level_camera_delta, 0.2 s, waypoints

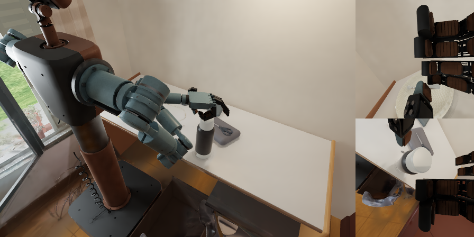R 137 631 739, 0 100 0, -92 0 39, 123, tips -76 -49 122, -114 -186 107, -91 -202 100, -14 -81 61, 5 -92 52. L -250 854 1314, -4 4 100, 99 15 3, 2, tips -72 86 96, -68 104 102, -38 90 79, -12 83 62, 8 92 53. Camera 928, 0 67 75, 100 0 0

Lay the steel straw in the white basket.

R500500502500499500501t501500500i500501500m500501501r500500500l500500500 L500500500500500500498t500499501i500500500m500500500l500500500
